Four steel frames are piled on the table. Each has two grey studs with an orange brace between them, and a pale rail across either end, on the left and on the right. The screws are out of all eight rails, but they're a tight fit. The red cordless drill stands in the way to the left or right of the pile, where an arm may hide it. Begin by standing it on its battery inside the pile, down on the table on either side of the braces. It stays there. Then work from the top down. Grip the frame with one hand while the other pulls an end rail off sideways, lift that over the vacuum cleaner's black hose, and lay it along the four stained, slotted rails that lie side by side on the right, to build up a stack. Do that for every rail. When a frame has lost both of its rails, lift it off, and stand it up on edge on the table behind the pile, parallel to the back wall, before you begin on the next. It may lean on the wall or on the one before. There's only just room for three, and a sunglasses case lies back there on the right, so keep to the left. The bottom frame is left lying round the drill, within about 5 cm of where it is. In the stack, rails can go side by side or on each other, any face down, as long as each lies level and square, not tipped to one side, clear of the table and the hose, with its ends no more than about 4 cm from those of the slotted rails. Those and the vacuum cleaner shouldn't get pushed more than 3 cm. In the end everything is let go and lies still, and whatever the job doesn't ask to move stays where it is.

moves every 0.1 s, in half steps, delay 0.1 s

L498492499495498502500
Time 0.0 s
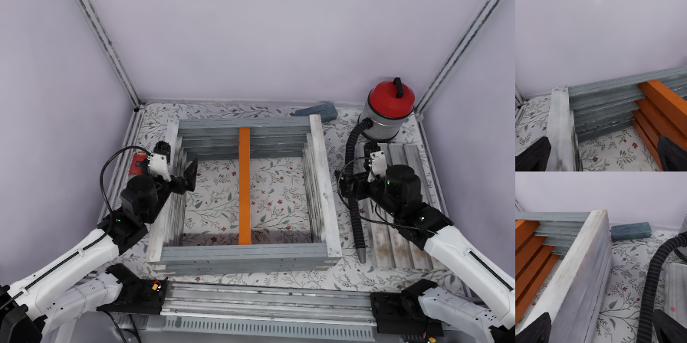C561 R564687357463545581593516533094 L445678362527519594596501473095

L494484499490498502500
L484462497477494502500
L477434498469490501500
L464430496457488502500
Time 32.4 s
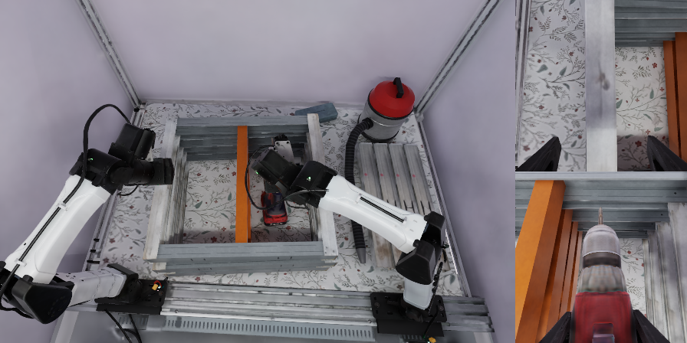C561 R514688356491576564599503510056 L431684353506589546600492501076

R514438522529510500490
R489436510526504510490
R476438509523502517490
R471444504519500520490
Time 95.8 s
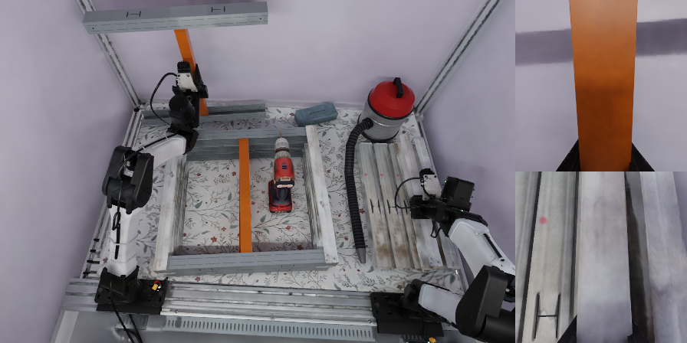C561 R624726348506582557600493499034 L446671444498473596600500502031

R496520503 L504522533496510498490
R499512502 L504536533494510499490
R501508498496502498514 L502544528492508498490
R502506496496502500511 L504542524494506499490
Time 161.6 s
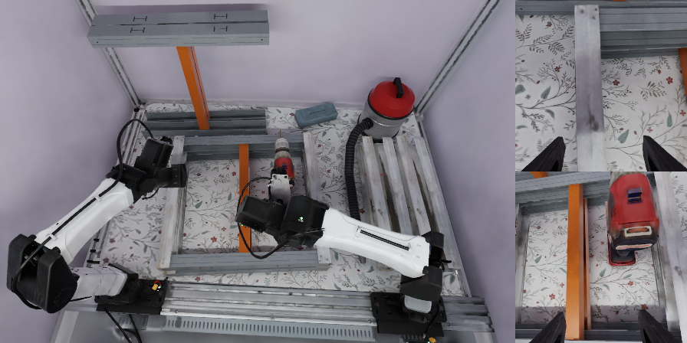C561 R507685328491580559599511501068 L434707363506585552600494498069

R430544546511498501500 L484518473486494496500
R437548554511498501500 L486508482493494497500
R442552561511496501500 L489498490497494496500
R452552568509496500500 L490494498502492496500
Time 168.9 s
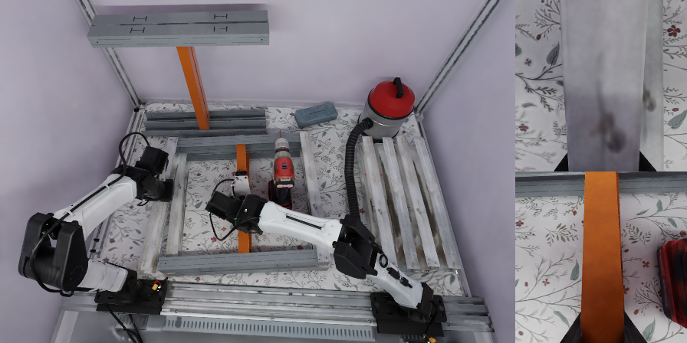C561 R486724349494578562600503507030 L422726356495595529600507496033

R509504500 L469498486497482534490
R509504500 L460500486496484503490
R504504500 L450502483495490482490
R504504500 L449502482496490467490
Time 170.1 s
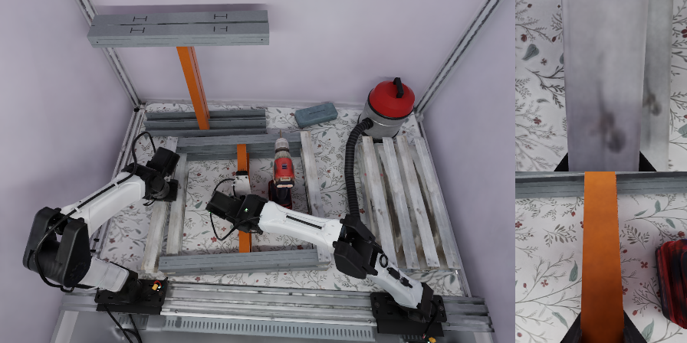C561 R486724350494578562600503506030 L421726357485594530599516499033

R503504499 L461500484496488489490
R503504499 L474498485498486519490
L489494486499486544490
L506492492499494553490
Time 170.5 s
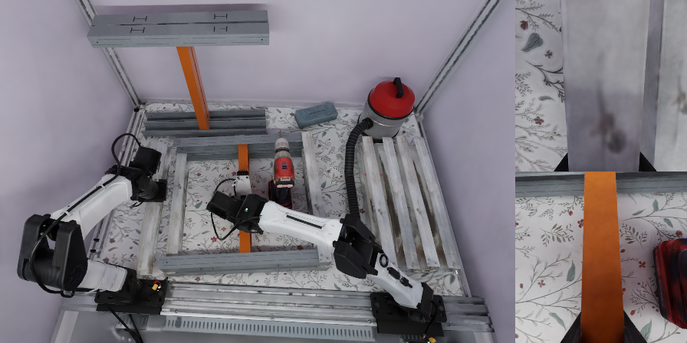C561 R487725350495578562600502505030 L416727355489596527599510502033

L498488499502494523490
L482478509506492496490
L476472513510490483490
L486468511511494476490
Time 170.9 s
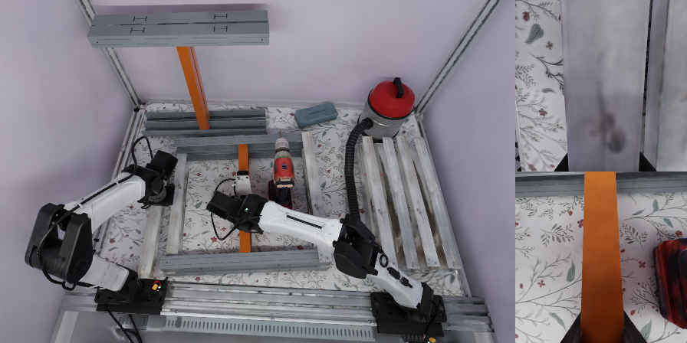C561 R487725350495578562600502505030 L416729354478595523597522503033

L503468508510504469490
L507472503507506466490
L507474503506506469490
L514480502506508478490
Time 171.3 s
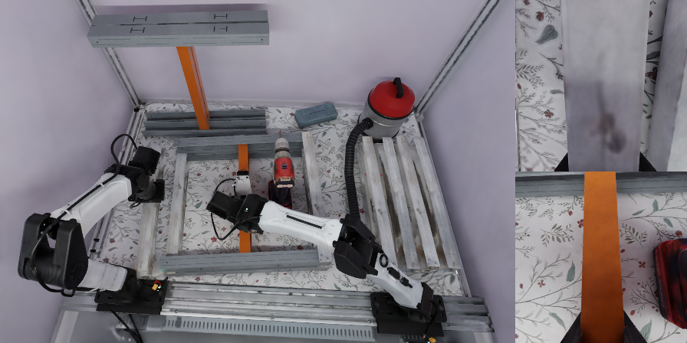C561 R487725350495578562600502505030 L412727355488596525599510508033

L519482502507510486490
L519484502507508490490
L514482502508506493490
L511482505508504493490
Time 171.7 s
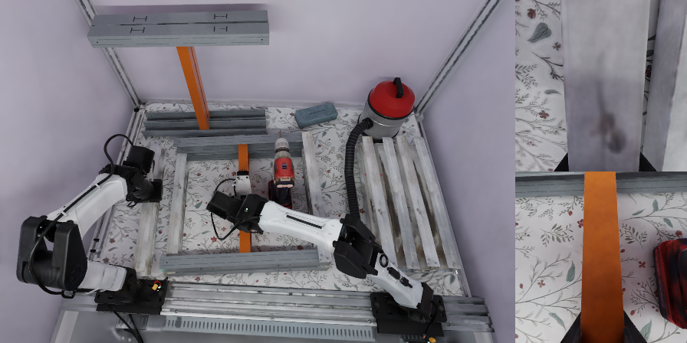C561 R487725350495578562600502505030 L413726354494597524600505506033

L511482505507504494490
L508484506507502494490
L506490505505502498490
L505496504
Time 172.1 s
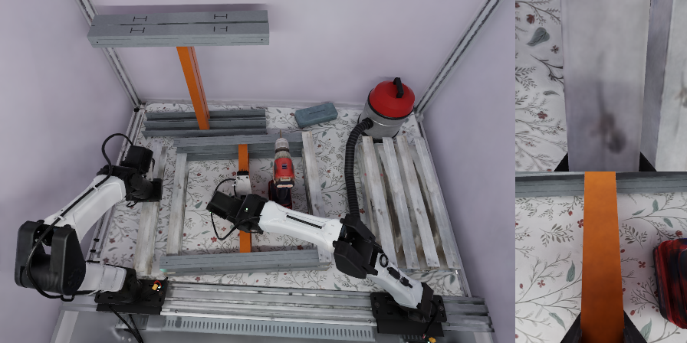C561 R487725350495578562600502505030 L414725355496596527600503505033

L502498501
hold
hold
hold
R491474505508496502526 L504484502500500496490
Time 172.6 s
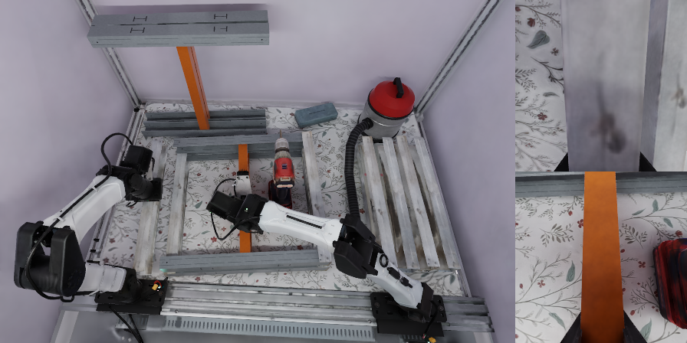C561 R487725350495578562600502505030 L414724355496596528600502505033

R482450509518488500526 L505466504500500491490
R484442501516488499529 L506438510501498485490
R478430490520482496507 L508410517502498481490
R478422481520482496500 L507398519501496478490
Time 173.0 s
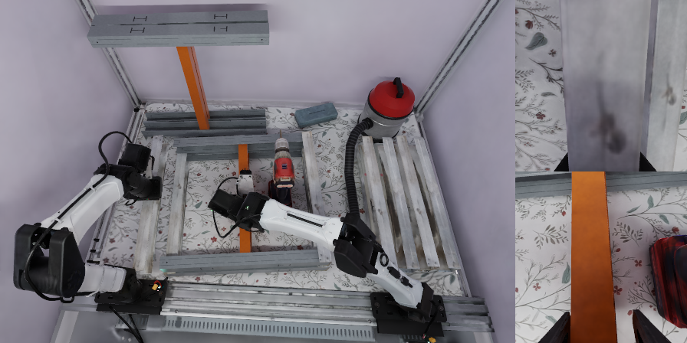C561 R489725350497580560600503501059 L415721356500596528600498505033

R483390461516482503510 L509384513499498473490
R487358443515482511510 L512376508497498470490
R483358448516480514507 L509408500494498475490
R486352449513480524500 L516406499493500472490
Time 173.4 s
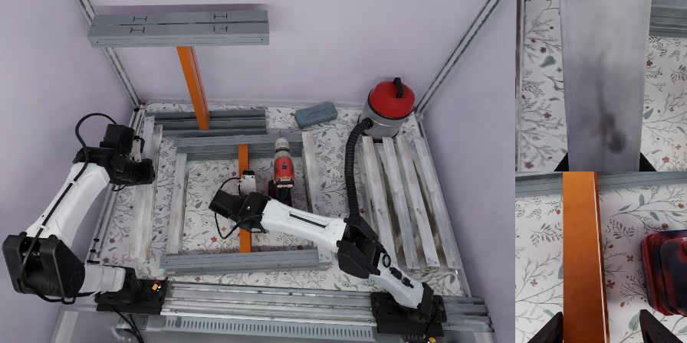C561 R491721347498580559600504499070 L415702361510594534599487507033

R492366456508480530500 L521408497488500468490
R499378460504480535500 L534388503490500460490
R494370462503478541500 L544376514493498453490
R487362467504478548500 L558394508492498447490
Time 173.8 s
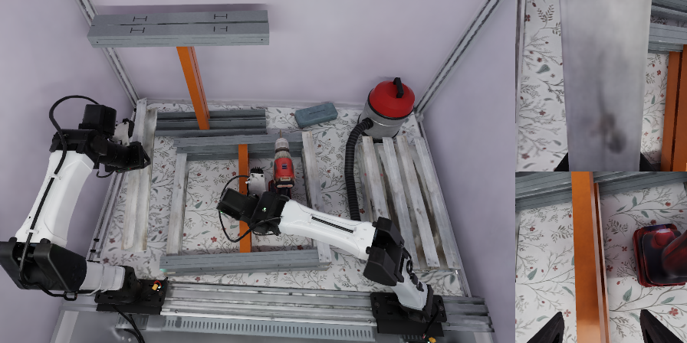C561 R494708341488582556599516499071 L417685364522590536596474506033

R485360475505480551500 L566414500489498444490
R486366482507480550500 L574434497488498441490
R483372483511478547500 L580440500488496441490
R482378483514478546500 L588444506493496439490
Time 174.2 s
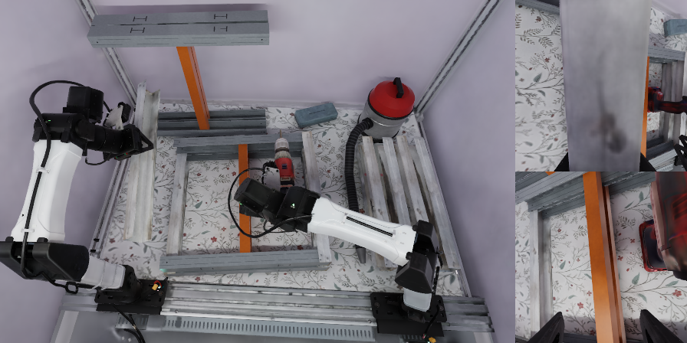C561 R497694337471581551593536496071 L425671365541583537589454505033

R481376484516476545500 L597444510496496438490
R481376489517476548500 L609448513499498436490
R482376491518478551500 L613450513505500434490
R483380494519478553500 L613452509506498435490
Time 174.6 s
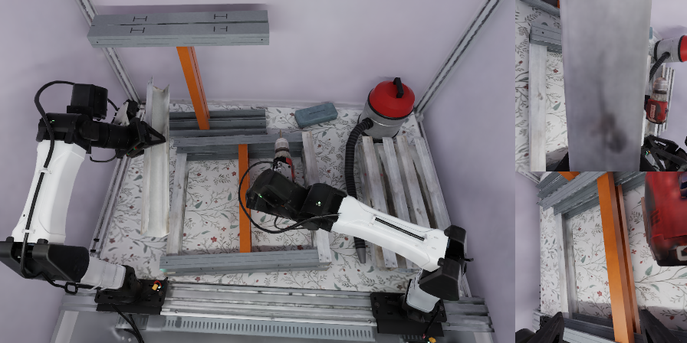C561 R500685335455576548585553495071 L437667365558572537575435509033

R481382493521478554500 L612448511511498434490
R480384495523478555506 L613444513514498433490
R477384498525478556506 L614446516515498434490
R478386501524478558505 L612446520515498434490
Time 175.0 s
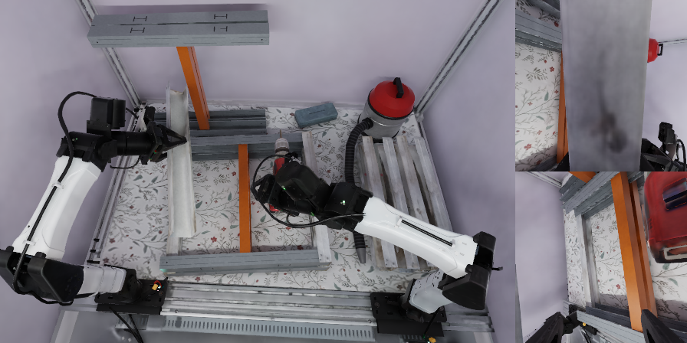C561 R502678335441567544572569493074 L451666364573556539557418510033

R479388501526480558500 L612442520517498435490
R479392501527480559500 L610436521518498433490
R479392501529480560500 L606430519520498434490
R479392501530480558505 L602426519522496435490
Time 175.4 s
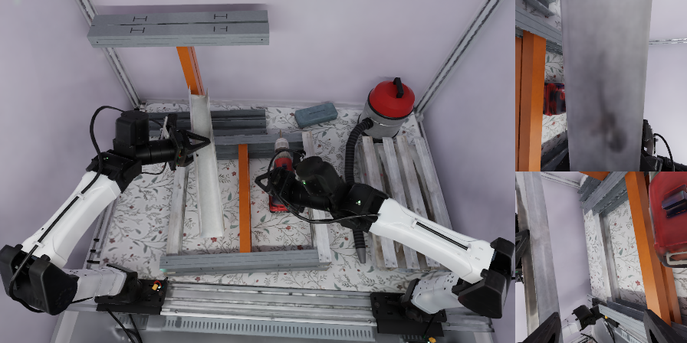C561 R504674337428555542556582489077 L468668364584537540535407511033

R479392501533482557505 L592422521523492438490
R478394499535484547500 L570430524520492448490
R480398495538486542500 L556444526517492455490
R480398495538486538500 L546452524514492460490
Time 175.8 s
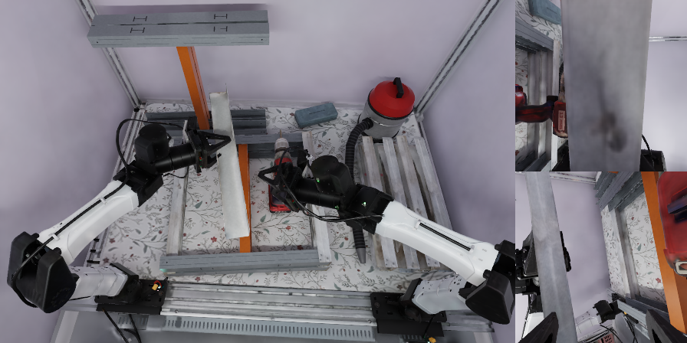C561 R504672339418542539540591486081 L481664364590515541514401506033

R486406493537488533500 L541458521514492465490
R489410495539490529500 L538462518513494468490
R490412493539490525500 L533464514511496472490
R489414490540490523500 L523466513509494476490
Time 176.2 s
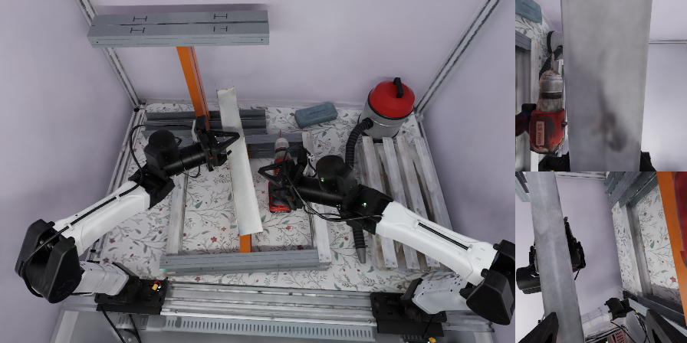C561 R503670339414535538531594485081 L487662365590503543502400503033

R491414491541492521500 L518470513508494477490
R491420491541492521500 L517474510508496479490
R493422492539492521500 L521478512508496479490
R494420493540492523500 L522482510507496481490
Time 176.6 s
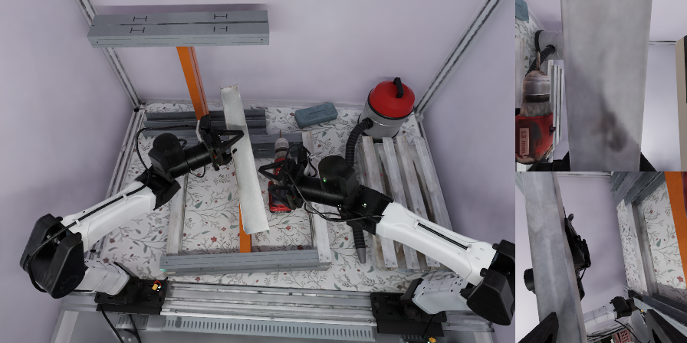C561 R503669340413531537527595485081 L490661366590497544496400501033

R494420493539494521500 L518482509506496483490
R492420489541494517500 L512480508507498486490
R491420487542492515500 L507478508506498487490
R489422486542492513500 L506480507505498489490
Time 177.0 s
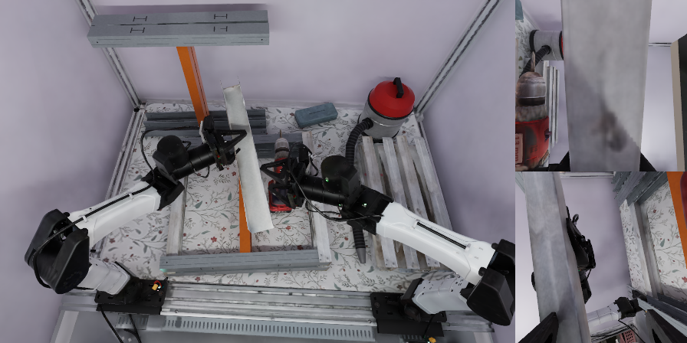C561 R503669341412528538524596483081 L492661366589494545493400501033

R490422484542492513500 L506482507505498489490
R491428487541494512500 L506484507505498489490
R494442490536494508500 L506484507506498492490
R492462494529496505500 L503484504505498494490
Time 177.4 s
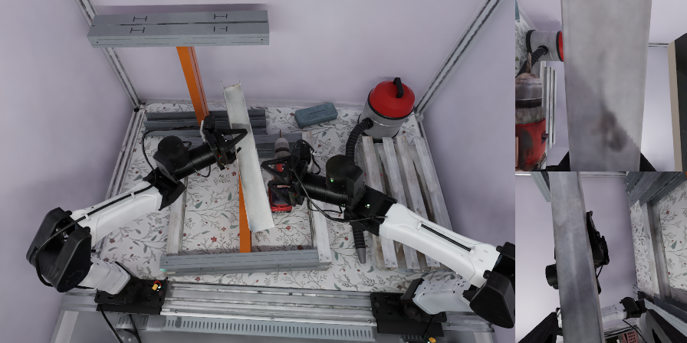C561 R503662340410521538519598491081 L492660367589492545490400501033

R492484498521498499500 L500482500504498495490
R495496502514498498500 L498484499504500495490
R496502503508500497500 L498488499
R498504504 L498492499
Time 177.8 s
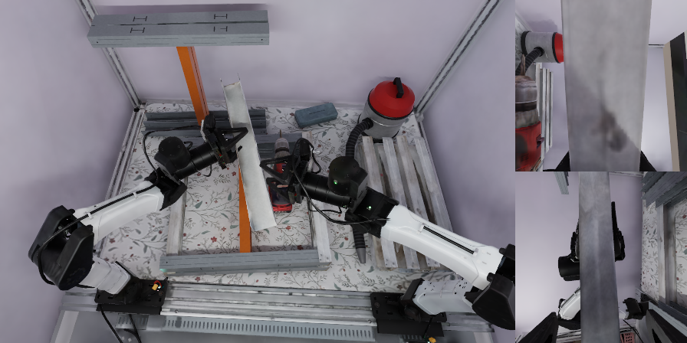C561 R502658339409515538517599501081 L493659367588489546488401499033

R500508504
R500510504
R500510504
R500508504
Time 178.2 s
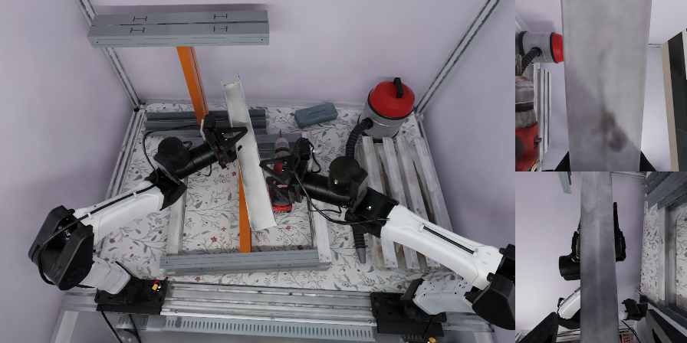C561 R502658339409515538517598503081 L493659367588488545487401498033

R500508504
R498508504
R499508502
R499508502
R499508502
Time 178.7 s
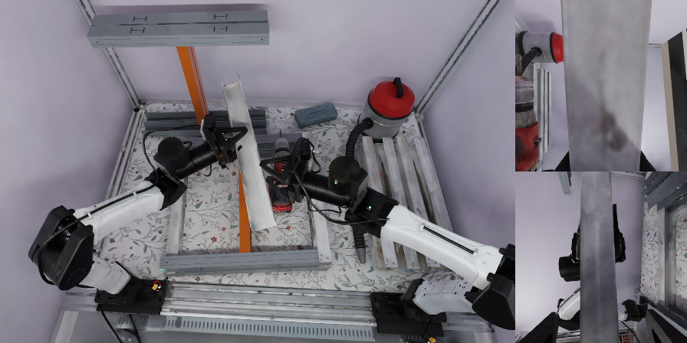C561 R502658339409515539517598503081 L493659367588488545487401498033

R499508502
R499506502
hold
hold
hold
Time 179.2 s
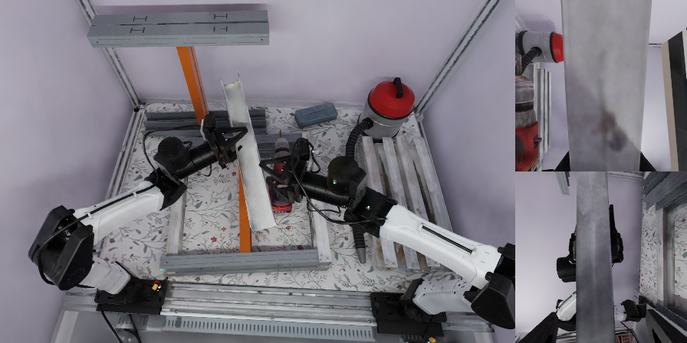C561 R502659339409515539518598503081 L493659367588488545487401498033

hold
hold
hold
hold
hold
